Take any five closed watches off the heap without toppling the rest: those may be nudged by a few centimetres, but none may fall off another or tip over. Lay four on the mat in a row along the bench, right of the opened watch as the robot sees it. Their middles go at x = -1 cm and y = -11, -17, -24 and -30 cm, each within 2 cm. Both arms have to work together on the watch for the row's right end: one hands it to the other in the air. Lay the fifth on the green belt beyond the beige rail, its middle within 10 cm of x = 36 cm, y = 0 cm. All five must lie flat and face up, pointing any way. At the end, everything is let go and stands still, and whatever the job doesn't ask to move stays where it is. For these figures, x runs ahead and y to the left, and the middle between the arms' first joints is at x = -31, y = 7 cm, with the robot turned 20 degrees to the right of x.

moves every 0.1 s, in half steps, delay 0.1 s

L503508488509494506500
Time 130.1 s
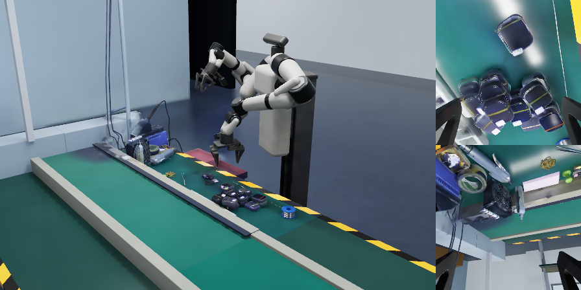C520 R473619776449583477533495406089e539617844 L507676674502600501594498533089e575587640

L506514477518490511500
L516522459523484514494
L521526458527482515494
L521528447527478515493
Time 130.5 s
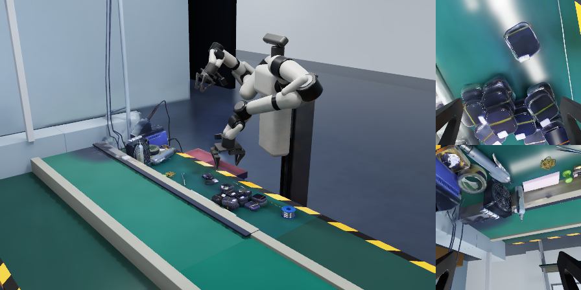C520 R473619776449583477533495406089e539617844 L507678671492599515592502538085e581585640

L519528449527480515500
L516526450527480517494
L516526452529480517500
L516526452529480517494
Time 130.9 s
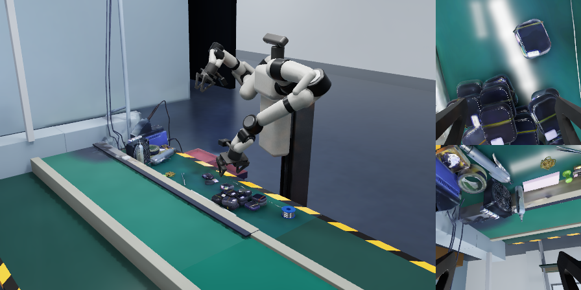C520 R473619776449583477533495406089e539617844 L509683663477591534587503550077e588581641

L515524454525482514500
L511516470516488510500
L506512477512490509500
L503510478514490510500
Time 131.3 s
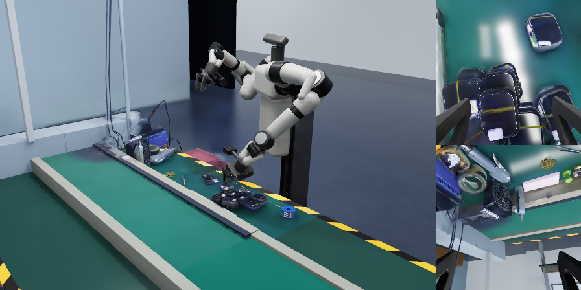C520 R473619776449583477533495406089e539617844 L511688656465582545581503559072e589583641

L507514473515490508500
L507512481513492507500
L501506494509496504500
L501504496507498504494
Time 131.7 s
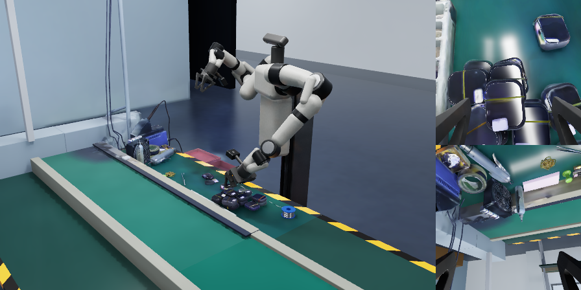C520 R473619776449583477533495406089e539617844 L512690652458576549577502564072e589585640

L499502494507498504494
L502506490507496504500
L503506495507496504500
L503506497507498504500
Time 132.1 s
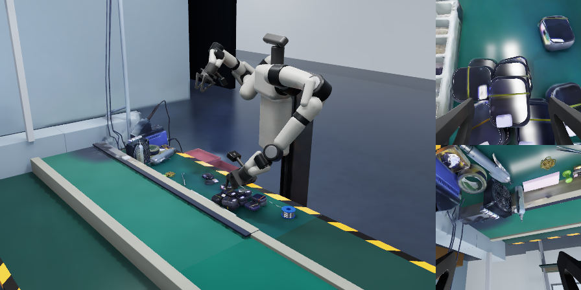C520 R473619776449583477533495406089e539617844 L512690650454573551575502566066e588587640

L503504495507498504500
L501502496
hold
L501500504
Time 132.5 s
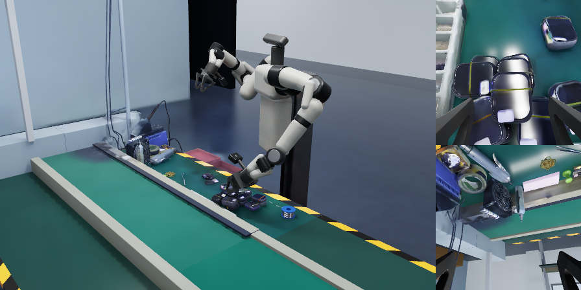C520 R473619776449583477533495406089e539617844 L513691649451570552574502567066e588588640

L501500504
L501500504
hold
hold
hold
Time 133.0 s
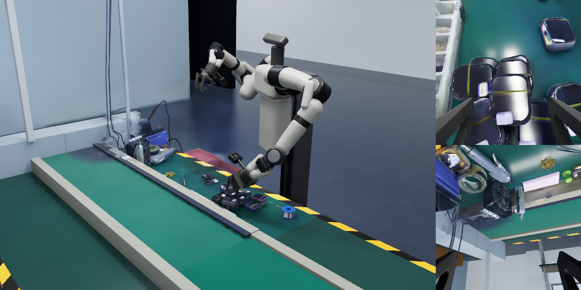C520 R473619776449583477533495406089e539617844 L513691649451570553574501567066e588589640

hold
L500510500500502500500
L498520501500506500500
L499526504
L501526504
L501526502
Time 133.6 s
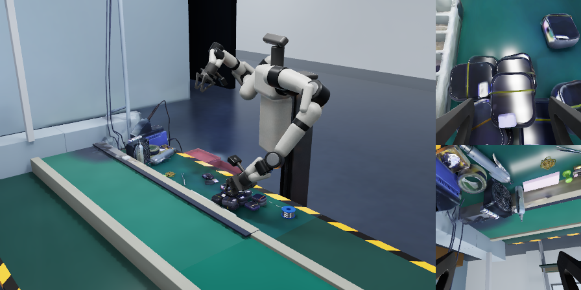C520 R473619776449583477533495406089e539617844 L512694649452569554575501566066e587592639

L502524500
L500514502500500500460
L500506500500500500460
L499500498498500500460
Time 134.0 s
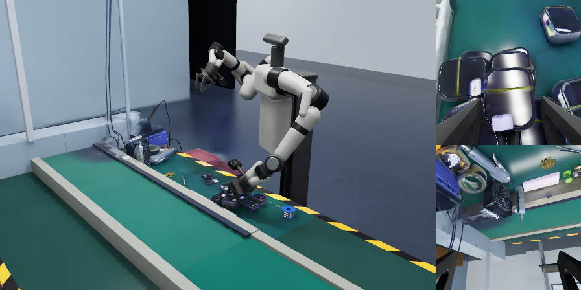C520 R473619776449583477533495406089e539617844 L512698650453569555576500565048e586595639

L499500498498500500460
L498500500498500501460
L500500500498500501460
L500486500
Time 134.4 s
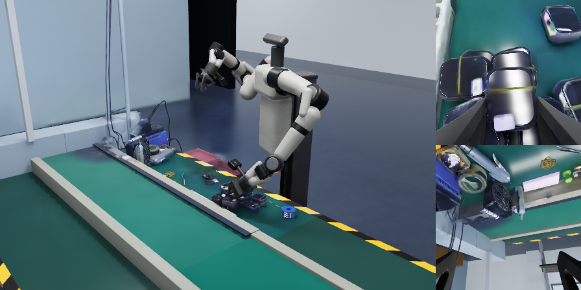C520 R473619776449583477533495406089e539617844 L512698649453569555576500565043e586594639

L500472498
L499464496
L502466492
L503480497
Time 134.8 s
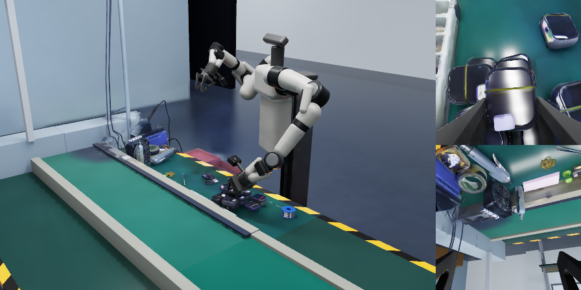C520 R473619776449583477533495406089e539617844 L512693649452569554576502565043e587591639

L504490501
L504498501
L503498503
hold
hold
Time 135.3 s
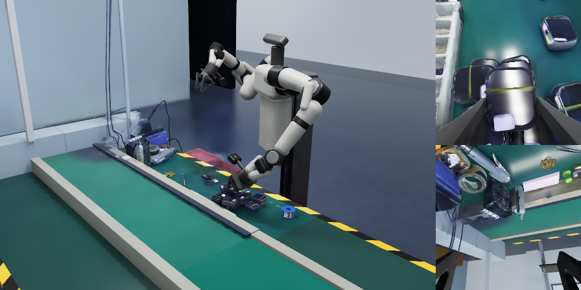C520 R473619776449583477533495406089e539617844 L512692649452570554576502565043e587590639

hold
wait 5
R504516484502490499500 L494498515500506498490
R508530469505480497500 L486494532500510500490
R511546453509470496500 L478488548501514502490
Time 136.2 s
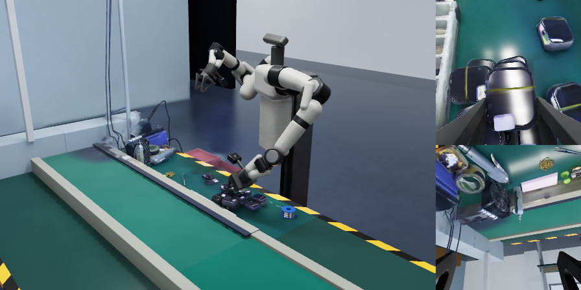C520 R474621775450583476536495407089e539617844 L512691650454570555577500564043e587589639

R513548448509468498500 L473488559501518502490
R513550446509466496495 L473490561500520500490
R513550448509466496495 L471490561500520502490
R513550448511466498494 L471488561500518502490
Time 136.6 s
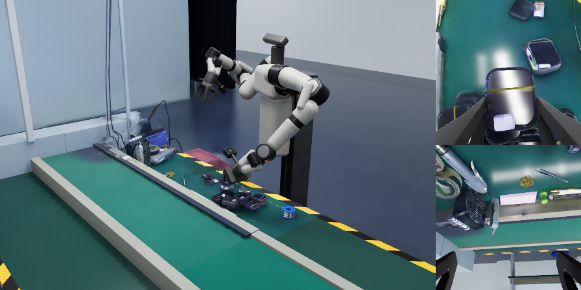C520 R476631765458586470555498417086e533614844 L507689661460570560583500555043e586590639

R515550446511466498500 L473488561500518502490
R515550448509466496500 L471486561501520502490
R513550448509466496500 L471488561501520502490
R515550448509466496500 L471488559500518502490
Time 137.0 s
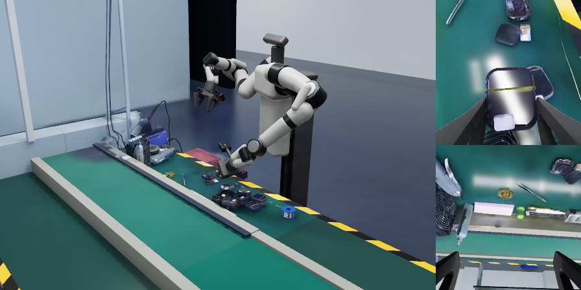C520 R478641755467588467573502432082e524608842 L503687672468570564589499545043e584592639

R517550447509466496500 L469486560500518502490
R517552447509466496494 L469486560500520502490
R517556448512466495494 L469486560499520504490
R519558449512466495495 L467484560501518504490
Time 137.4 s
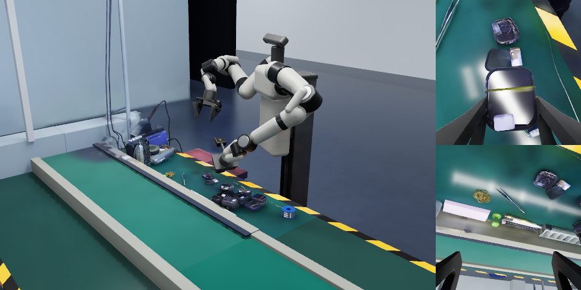C520 R480650744476591465587504450078e513599837 L499685684477570568594499534043e580596638

R519556449510466494500 L467484560501518504490
R517554448510466494500 L469484558499520504490
R517556448510468494500 L469484560499520504490
R517556448510468494495e439458421 L467484560499518504490
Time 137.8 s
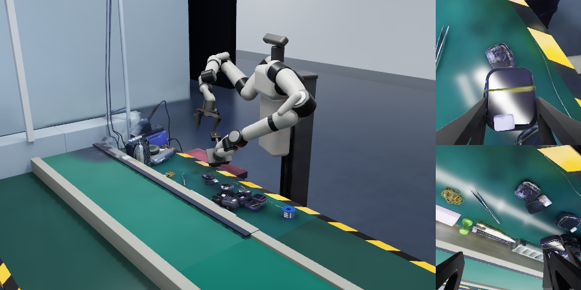C520 R483661734486593467596504472075e501592826 L494683695485570570597499522043e574601639

R518554453510468494495e446456419 L467484558501518504490
R509530471507478498500 L477488538501512504490
R505522472504482499500 L482492524499508504490
R504526474504484499500 L486496515498506501490
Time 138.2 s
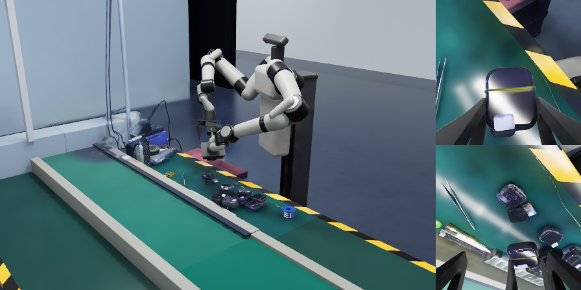C520 R485669726495595470599502490070e492586813 L490681705491569572599500513043e569605639

R509530473505482497500e475470441 L485494519500506502490
R511528480505486495500e482468446 L486496515
R502512490504490501500 L488500505
R499506487501492502500 L490500500
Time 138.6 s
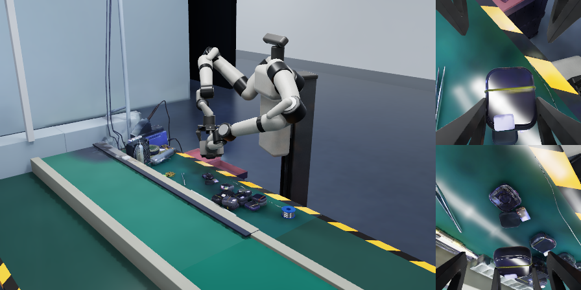C520 R487674722500596473600500500070e488583804 L489680708493569572600499510043e567606640

R501508488500492500500 L493500496
R503510486500494498500 L493500496
R505510489500494498500e494486474 L493502496
R504508491502494499500e494484474 L493500496
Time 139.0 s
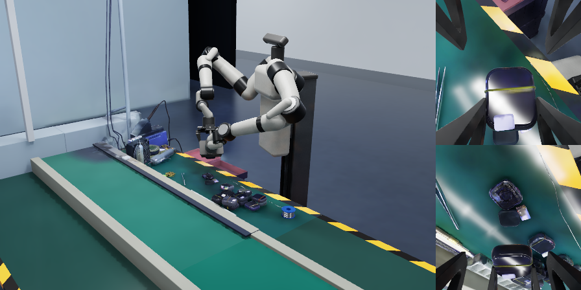C520 R487676720501596473600501504070e487582801 L488680708493569572600500510043e567606640

R501508496504494501500 L496500499
R500506492
R500508492500496498500
R501506494
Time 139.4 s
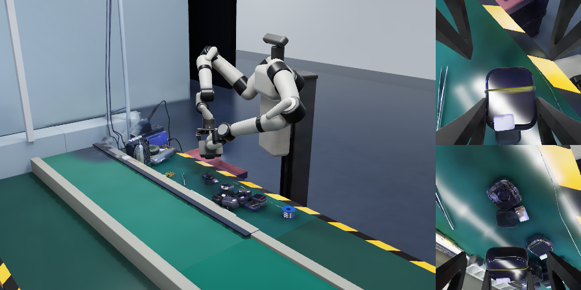C520 R487677719501597474600501507070e487581797 L488680708493569572600500510043e566607640

R503502497
hold
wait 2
R502506490
R502510484
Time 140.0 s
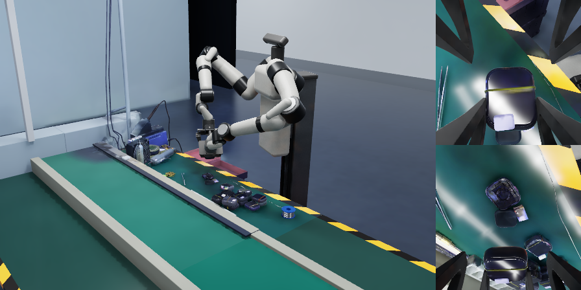C520 R487677718502597475600500508070e486581796 L488680708493569572600500510043e566607640

R502512484
R503508488
R501506488
R499506485
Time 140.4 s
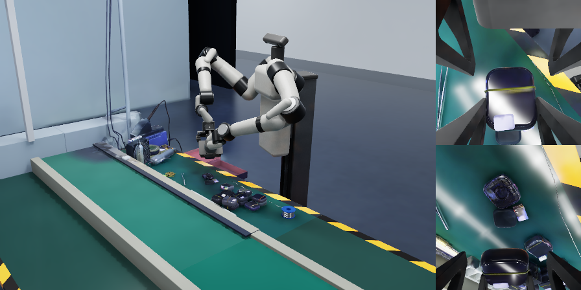C520 R487679716503597475600499508070e485582793 L488680708493569572600500510043e566607640

R499506485
R501506486
R501504488e498496483
R500502492500500502460e499494487
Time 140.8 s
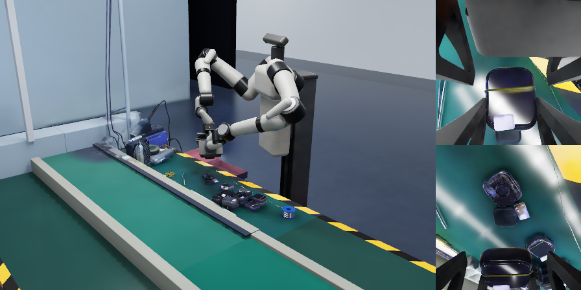C520 R488681714503597475600499508070e485583791 L488680708493569572600500510043e566607640

R499500498501500502460
R496500501500500502460
R500500500500500500460
R500500500500500500460
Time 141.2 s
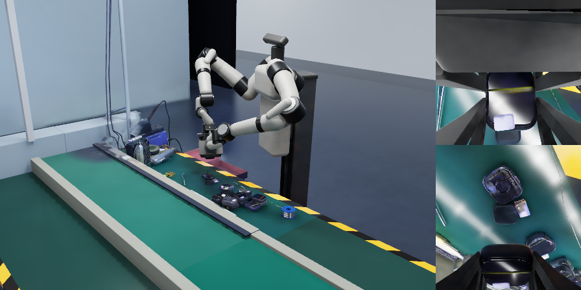C520 R487681713502597474600500509043e485582790 L488680708493569572600500509043e566607640

R500500500500500500460
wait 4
L500500500500502500526
L500500500500502500526
L499500498500500500524
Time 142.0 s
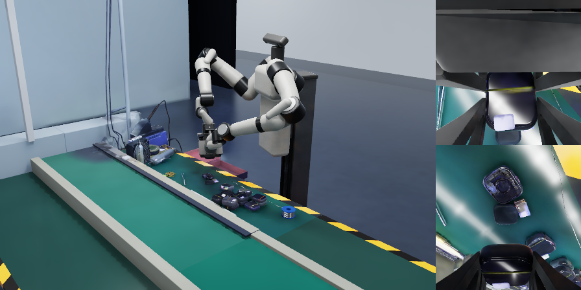C520 R487681713502597474600500509043e485582790 L488680708493569572600500509053e566607640

L500500500500500500506
hold
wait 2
R497502520 L503500480
R493502539 L507500461
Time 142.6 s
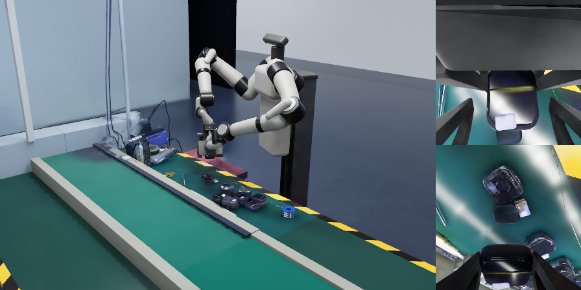C520 R487681713502597474600500509043e485582791 L487680707493569572600501509067e567606640

R481506555500510500490 L521506439491494494500
R468506554498520500490 L535516432484488490500
R461510552498526501490 L545516441479482487500
R457512549500528502490 L551514451477480486500
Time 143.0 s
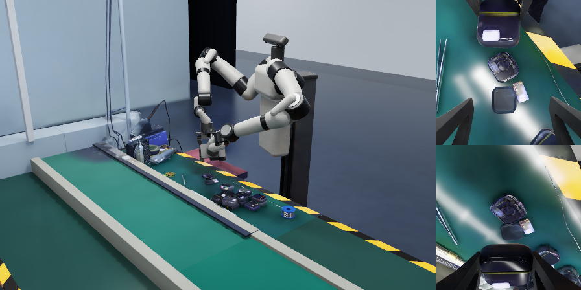C520 R484683723501597475600499501043e486583799 L491681696492575566599498514067e571601639

R457514549500528502490 L549512450474480488500
R459518552500528500490 L548514446474480488500
R460518554500528500490e510498533 L548514446474480490500
R458518554500528500490e510494527 L548514448474480490500
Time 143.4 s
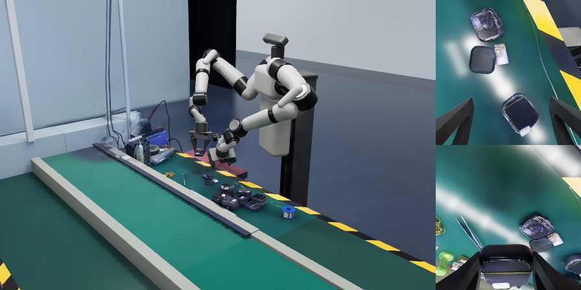C520 R475686733496597475598499481043e489586808 L501685687492585552596492528067e577593639

R456512547500528502490 L550514448474480488500
R455508543498528501490 L548512448474480488500
R455514551498530501490 L550512448474480488500
R455514551500530502490 L547512450474480490500
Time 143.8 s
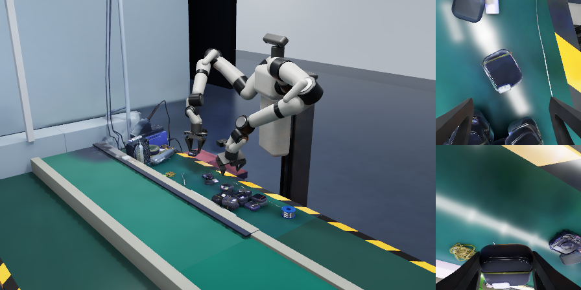C520 R468689743492597477593499464043e491586814 L511688677495593535590489543067e581588640

R455516551500528502490e508500518 L549512450474480490500
R455516551500528500490e507496514 L549514450474480488500
R455514551500528500490 L549514450474480488500
R450510545497528503490 L549512450474480490500
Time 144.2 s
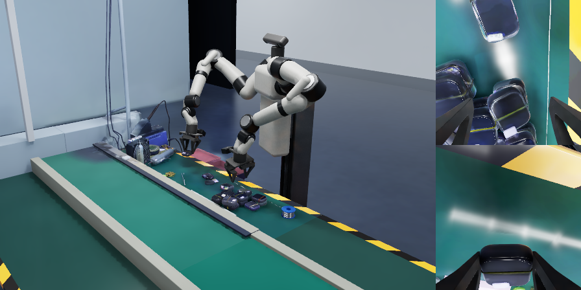C520 R460693754488597479585499447043e493588818 L521691667500598517582490557067e583586640

R457522551500532502490 L553512453474482488500e499488506
R462528544500530500490e500506502 L552514457477482486500e495492505
R479522528500520500490e494494490 L522506468483488494500
R487524519500510500490 L509500473486492499500
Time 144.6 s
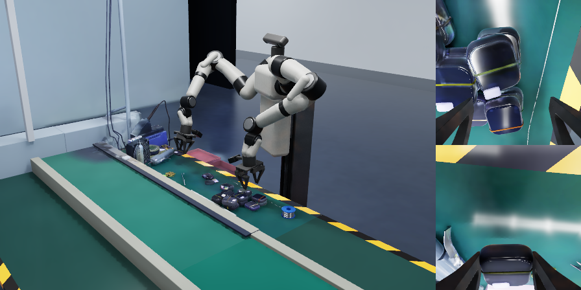C520 R451697763483597481572500431043e494590820 L532694658508600502574493567067e583585641

R485522511500506502490 L522506477487490495500
R484528515500506500490 L527508476487488493500
R493528513500506498490e487498478 L525510481489490493500
R497516505e485486476 L514506491495496497500
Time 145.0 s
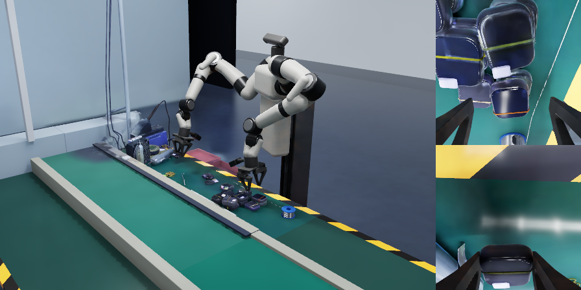C520 R449702766481597482569500427043e492591819 L535694653511599493569497572067e583585641

R500510502 L510504492496496499500
R497508497 L513504491495496497500
R498512500 L515504489493494496500
R502514500e489494479 L513504489495496497500
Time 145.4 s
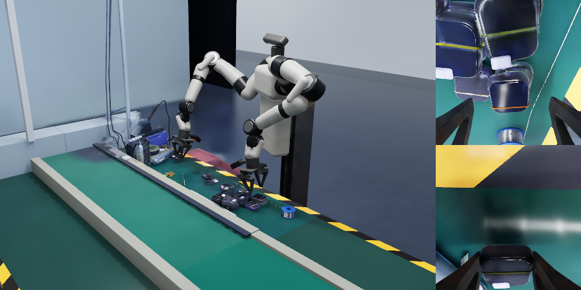C520 R448705767481597483568501426043e490590815 L537695651513599490567499574067e583586641

R500512498e488488474 L510504494497496497500
R500508502 L510504492
R499506498 L510504492496496499500
R498508500 L508504494496496499500
